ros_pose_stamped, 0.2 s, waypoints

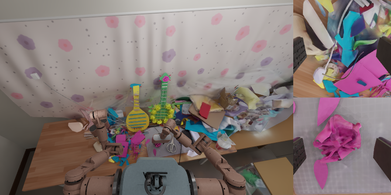R 392 -68 55, 13 9 -99, 10 -99 -7, 76. L 434 411 133, 4 -2 -100, 68 -74 4, 82. Camera -90 38 1279, 64 1 -77, 2 -100 0
right_pose: {position: {x: 0.3916, y: -0.0684, z: 0.0552}, orientation: {x: -0.996, y: -0.048, z: -0.066, w: 0.040}}
right_gripper: {position: 0.0764}
left_pose: {position: {x: 0.4335, y: 0.4105, z: 0.1326}, orientation: {x: 0.932, y: 0.363, z: 0.016, w: 0.015}}
left_gripper: {position: 0.0820}

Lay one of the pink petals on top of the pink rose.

right_pose: {position: {x: 0.3906, y: -0.0686, z: 0.0630}, orientation: {x: -0.996, y: -0.047, z: -0.068, w: 0.043}}
right_gripper: {position: 0.0772}
left_pose: {position: {x: 0.4335, y: 0.4106, z: 0.1326}, orientation: {x: 0.932, y: 0.363, z: 0.015, w: 0.015}}
